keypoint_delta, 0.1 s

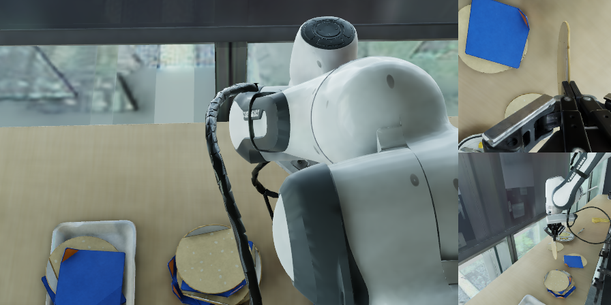R 128 1051 628, 0 100 0, -70 0 71, 3. Camera 1211, 0 85 53, 100 0 0

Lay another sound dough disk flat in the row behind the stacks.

R495501510497500503503500497
